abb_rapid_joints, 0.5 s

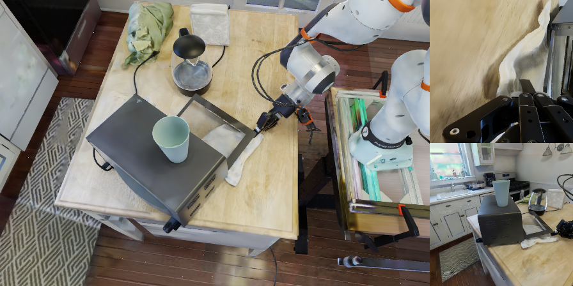R joints 11 9 -28 -161 116 124 -74, 427 13 37, 67 54 -52, 41 31 86, 0. Camera 515 520 931, 5 -46 -89, -100 -9 -1
MoveAbsJ [10.8,8.6,-28.3,-160.8,116.2,124.0,-73.9], vmax, fine, tool0;
g_MoveTo 0.2;

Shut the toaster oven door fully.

MoveAbsJ [10.7,9.1,-28.1,-160.6,116.3,122.8,-74.6], vmax, fine, tool0;
g_MoveTo 0.0;
